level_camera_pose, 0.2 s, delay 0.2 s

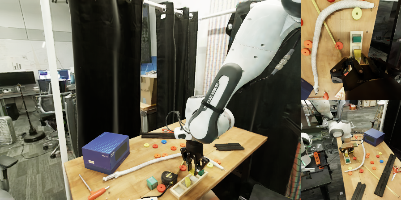R 179 483 571, 0 100 0, 63 0 -78, 27. Camera 541, -1 25 97, 100 3 0
R545621393500600500563500422027

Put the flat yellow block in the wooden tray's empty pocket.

R545624394499600502563502422000
